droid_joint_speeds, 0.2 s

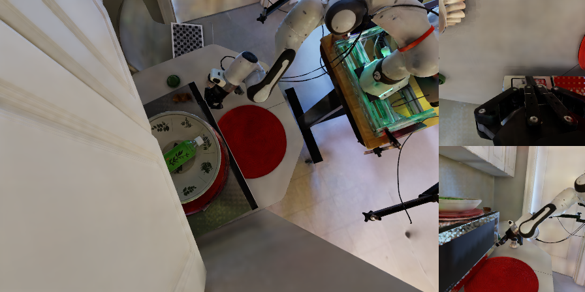R joints -48 76 35 -86 -25 185 -34, 773 -187 51, 66 16 -73, -22 98 1, 1. Camera 842 193 1249, -5 -14 -99, -94 35 0

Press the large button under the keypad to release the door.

[-0.01, 0.00, 0.00, 0.00, -0.01, -0.01, 0.01, 1.00]
